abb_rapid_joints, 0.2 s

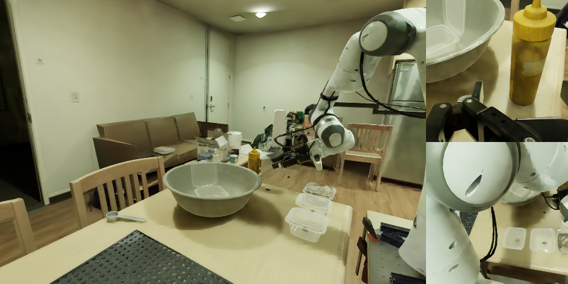R joints -2 19 -37 -140 111 116 33, 527 -209 137, 85 33 -42, 34 -94 -3, 88. Camera 229 747 463, 54 -81 -23, -83 -56 2
MoveAbsJ [-1.7,18.7,-36.7,-140.3,111.4,115.7,33.2], vmax, fine, tool0;
g_MoveTo 87.8;

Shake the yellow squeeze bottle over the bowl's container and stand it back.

MoveAbsJ [-2.9,23.6,-36.0,-135.8,112.9,114.6,32.2], vmax, fine, tool0;
